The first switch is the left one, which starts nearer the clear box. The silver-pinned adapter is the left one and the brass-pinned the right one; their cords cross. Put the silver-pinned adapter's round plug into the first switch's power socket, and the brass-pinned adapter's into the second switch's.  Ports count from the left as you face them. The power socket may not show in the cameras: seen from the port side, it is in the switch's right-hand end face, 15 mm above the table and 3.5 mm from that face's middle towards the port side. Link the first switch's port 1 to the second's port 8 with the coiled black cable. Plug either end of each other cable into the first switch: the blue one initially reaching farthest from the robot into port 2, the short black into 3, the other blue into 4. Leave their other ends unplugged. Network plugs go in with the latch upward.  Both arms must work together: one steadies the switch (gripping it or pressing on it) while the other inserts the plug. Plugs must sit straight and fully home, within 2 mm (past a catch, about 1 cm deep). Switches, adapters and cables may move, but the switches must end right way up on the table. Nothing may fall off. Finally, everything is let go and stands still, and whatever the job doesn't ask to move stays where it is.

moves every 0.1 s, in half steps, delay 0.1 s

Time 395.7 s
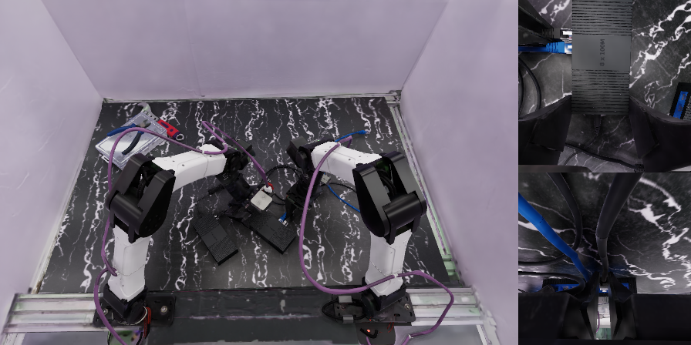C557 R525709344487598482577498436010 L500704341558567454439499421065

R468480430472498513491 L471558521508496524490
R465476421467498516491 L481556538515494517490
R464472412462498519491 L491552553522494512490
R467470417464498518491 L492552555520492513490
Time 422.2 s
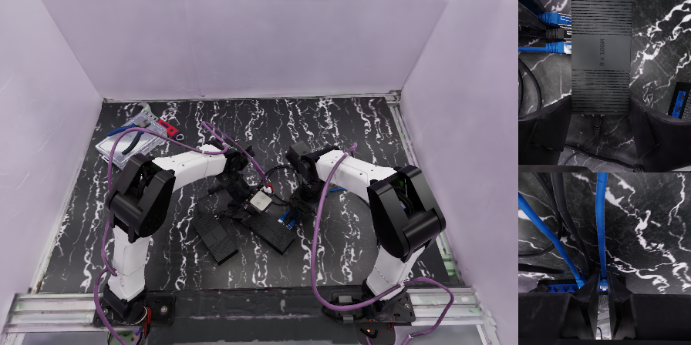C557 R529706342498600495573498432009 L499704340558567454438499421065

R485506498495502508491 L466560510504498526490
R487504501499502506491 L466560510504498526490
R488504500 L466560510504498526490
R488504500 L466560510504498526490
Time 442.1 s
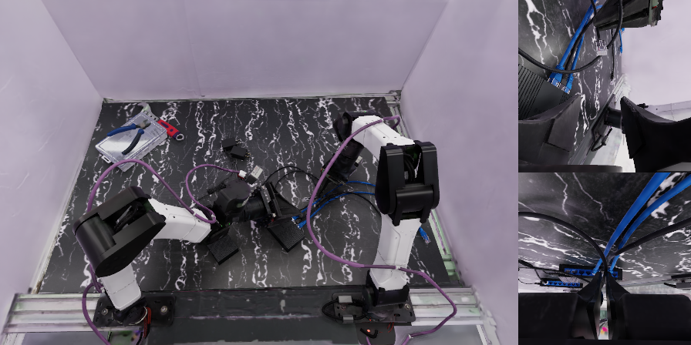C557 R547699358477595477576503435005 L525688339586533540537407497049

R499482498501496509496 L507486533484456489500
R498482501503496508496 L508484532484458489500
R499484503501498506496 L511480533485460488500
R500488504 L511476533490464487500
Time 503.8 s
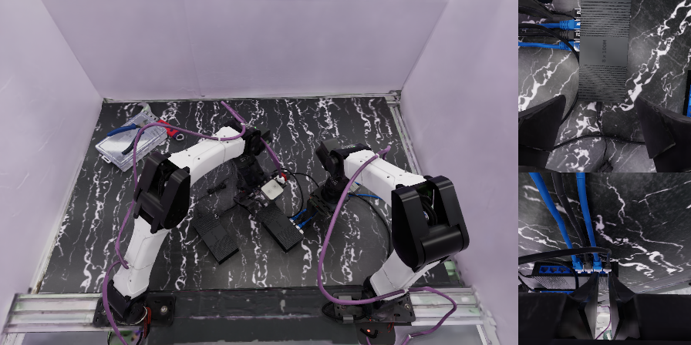C557 R538699338485598489562501422012 L505694345549570448426502433086

R528426459492496498500 L426446454490488504500
R530440458491496496500 L441462459490490504500
R528450459492498498500 L448472459488492503500
R524454464494496499500 L457470465491494501500
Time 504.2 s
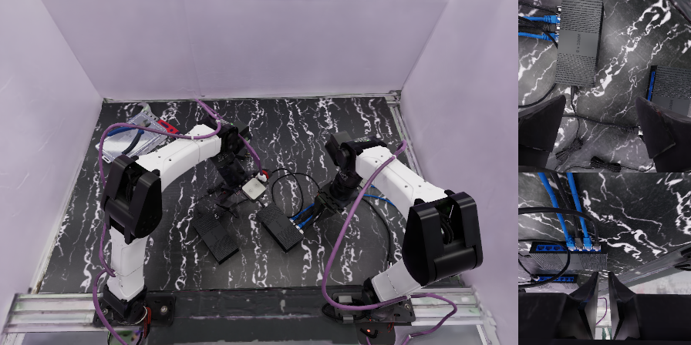C557 R542689334485598488562500422012 L494687341552570451431501428086

R521460470 L466470472493494500500
R517466478 L473472472493496500500
R514472482 L479476473493498500500
R512474485 L480478475493498500500
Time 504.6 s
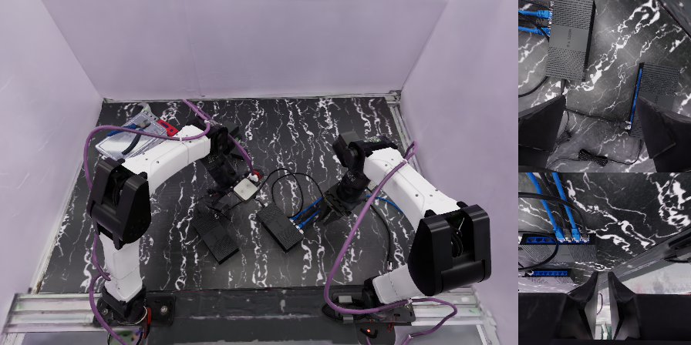C557 R544685331485598487563499422012 L490685339553570453433501426086

R512474485 L477480474493498500500
R514472484 L477478474492498498500
R514472484 L477476474492498498500
R511476488 L482478476492498498500
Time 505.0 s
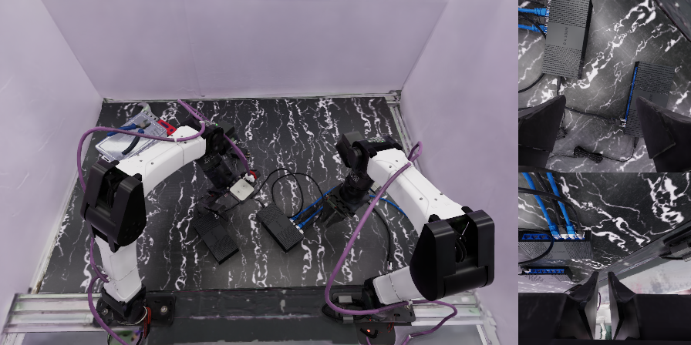C557 R546683329485598487563499422012 L488684339554570454434501425086

R507480493 L487482475492500498500
R504484495 L491484475492502498500
R503486498 L492484476492502498500
R503486498 L493484478492502498500
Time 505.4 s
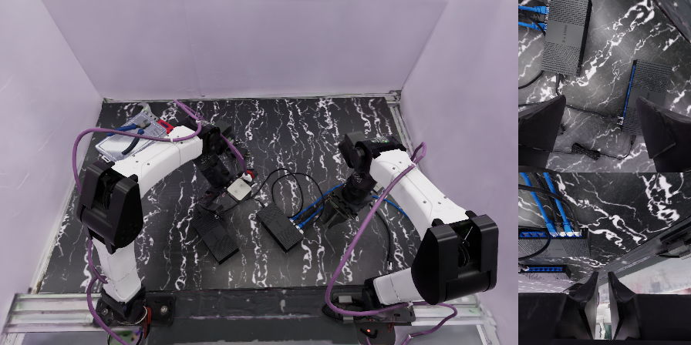C557 R546682328485598487563499422012 L487683338554570454435501424086

R503486498 L493484478492502498500
R503488498 L493484478493502500500
R503494498 L494488480493502500500
R503498498 L496492486
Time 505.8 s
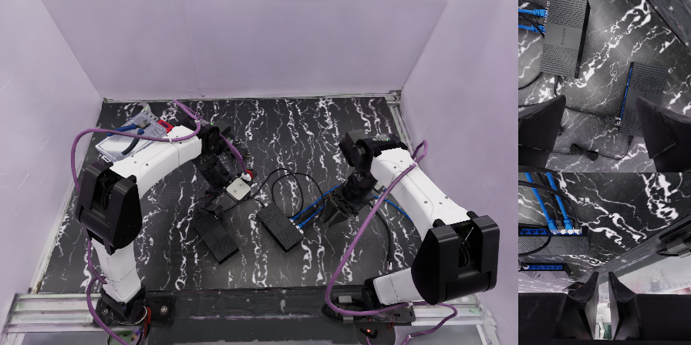C557 R547681328485598487564499423012 L487682337555569453435500424086

L497498492
hold
hold
L501504502
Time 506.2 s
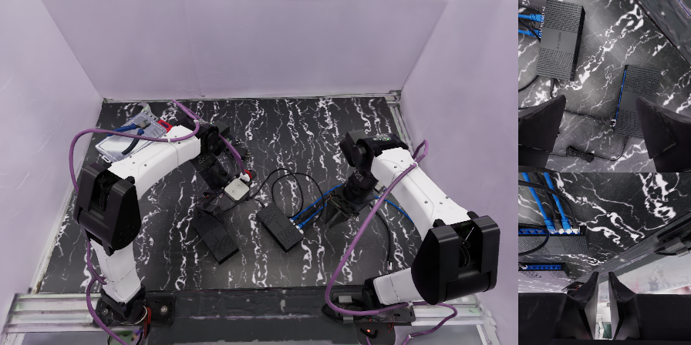C557 R547680328485598486564498423012 L486681335555568451434498424086

L502504503
L502504503
L501504502
L501504502
L501504502
L502502503
L502502503
L500502504
L502502503
L502502503
L500502504
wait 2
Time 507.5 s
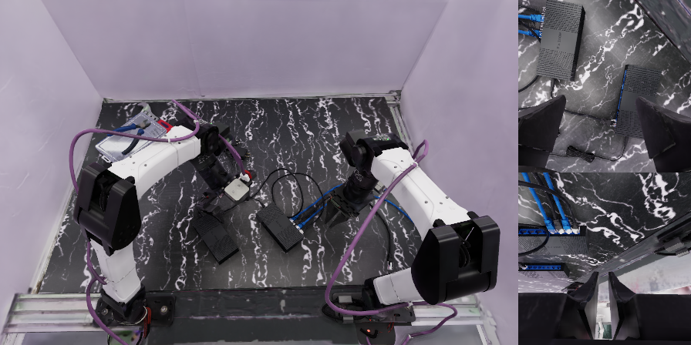C557 R547680328485598486564498423012 L486681335555568451434499425086

hold
hold
hold
hold
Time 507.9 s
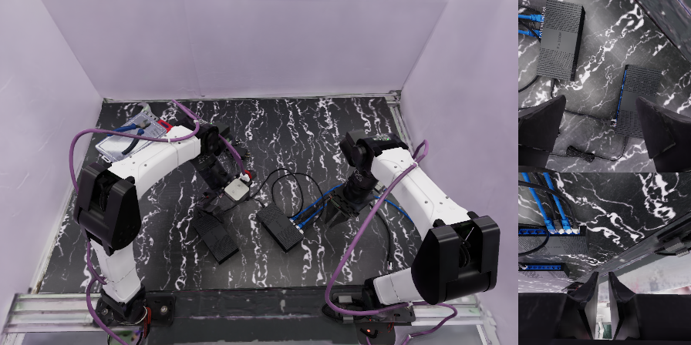C557 R547680328485598486564498423012 L486681335555568451434499425086

hold
hold
hold
hold
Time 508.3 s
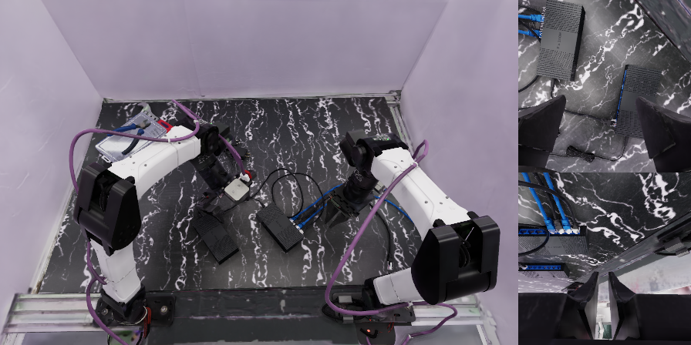C557 R547680328485598486564498423012 L486681335555568451434499425086

hold
hold
hold
hold
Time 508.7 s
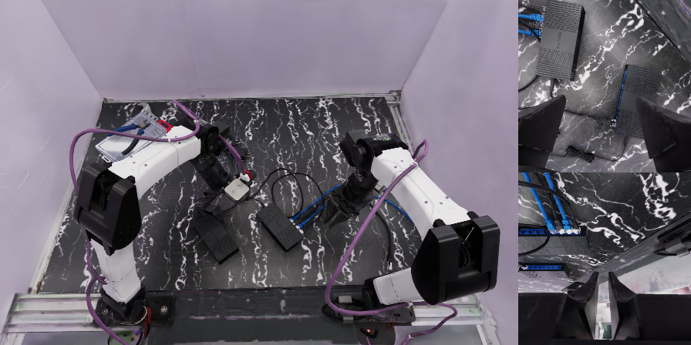C557 R547681328485598486564499423012 L486681336555568451434498425086

done
